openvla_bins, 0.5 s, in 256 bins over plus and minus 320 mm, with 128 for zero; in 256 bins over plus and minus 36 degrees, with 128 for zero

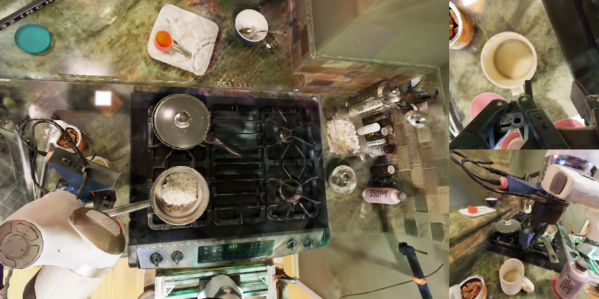R -354 99 674, -19 -12 98, 89 41 22, 46. Camera 929, 23 -13 -96

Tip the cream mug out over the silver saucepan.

125 126 132 125 131 129 132
